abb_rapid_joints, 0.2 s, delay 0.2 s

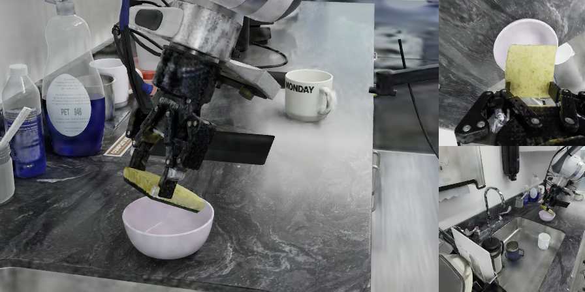R joints -19 13 -5 -126 40 138 -105, 553 -169 105, 27 33 -91, -76 65 1, 66. Camera 316 518 448, 20 -91 -38, -98 -21 0
MoveAbsJ [-18.9,13.0,-5.1,-125.6,40.4,138.4,-105.4], vmax, fine, tool0;
g_MoveTo 65.8;

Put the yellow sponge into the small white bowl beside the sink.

MoveAbsJ [-18.8,17.6,-4.4,-125.3,44.4,142.4,-109.3], vmax, fine, tool0;
g_MoveTo 39.5;
